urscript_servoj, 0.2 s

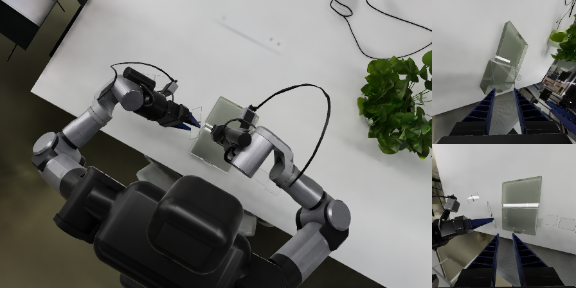R joints -61 -32 46 -117 -61 88 -6, 316 56 209, 17 41 -90, 0 -91 -42, 32. L joints -8 47 -7 -107 85 72 48, 318 160 120, 17 -67 -72, 40 -62 67, 44. Camera 108 -56 1491, 14 9 -99, 48 -88 -1
servoj([-1.0721, -0.5510, 0.8080, -2.0356, -1.0700, 1.5279, -0.0995]) # right
rq_move(176) # right
servoj([-0.1391, 0.8268, -0.1225, -1.8641, 1.4802, 1.2648, 0.8344]) # left
rq_move(147) # left

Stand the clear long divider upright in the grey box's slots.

servoj([-1.0722, -0.5516, 0.8093, -2.0356, -1.0701, 1.5264, -0.0995]) # right
servoj([-0.1363, 0.7828, -0.1138, -1.7904, 1.5854, 1.2733, 1.0489]) # left
rq_move(160) # left
